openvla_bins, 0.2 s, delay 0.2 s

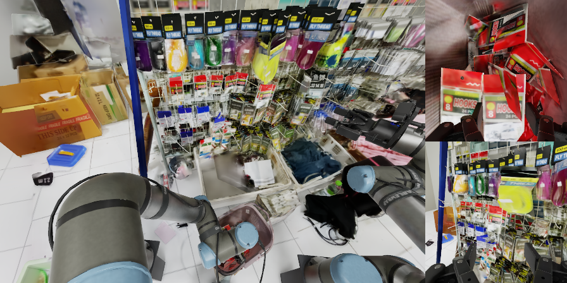R 406 -91 595, -68 -47 56, 73 -50 47, 72. L 78 491 799, -9 63 77, 55 68 -49, 64. Camera 1274, 2 -66 -75

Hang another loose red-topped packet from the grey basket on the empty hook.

128 128 128 128 128 128 211 128 128 128 128 128 128 145
